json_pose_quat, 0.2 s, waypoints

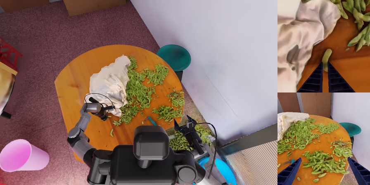R 346 -313 224, 93 27 -25, 28 -96 1, 103. L 441 286 12, 11 -32 -94, -95 -31 0, 12. Camera -81 44 1408, 48 -3 -88, -1 -100 2
{"right": {"position": [0.346, -0.313, 0.224], "rotation": [0.083, -0.781, -0.113, -0.608], "gripper": 0.103}, "left": {"position": [0.441, 0.286, 0.012], "rotation": [0.101, 0.796, -0.580, 0.141], "gripper": 0.012}}

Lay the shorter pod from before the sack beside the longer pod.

{"left": {"position": [0.441, 0.286, 0.021], "rotation": [0.100, 0.797, -0.579, 0.141], "gripper": 0.008}}
